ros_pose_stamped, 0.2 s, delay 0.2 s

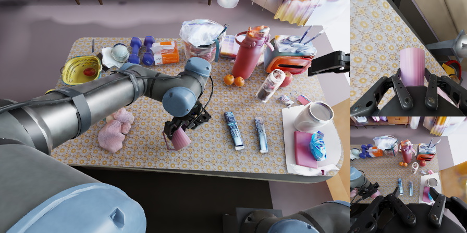R 374 -334 412, 44 1 -90, 0 -100 -1, 88. L 336 30 69, -34 21 -92, -61 69 38, 68. Camera 78 5 757, 44 4 -90, 5 -100 -3
right_pose: {position: {x: 0.3738, y: -0.3342, z: 0.4118}, orientation: {x: -0.974, y: -0.002, z: -0.227, w: 0.003}}
right_gripper: {position: 0.0876}
left_pose: {position: {x: 0.3364, y: 0.0298, z: 0.0690}, orientation: {x: 0.358, y: -0.911, z: -0.162, w: 0.122}}
left_gripper: {position: 0.0678}

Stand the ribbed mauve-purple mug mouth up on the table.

left_pose: {position: {x: 0.3359, y: 0.0294, z: 0.0488}, orientation: {x: 0.304, y: -0.916, z: -0.115, w: 0.237}}
left_gripper: {position: 0.0275}
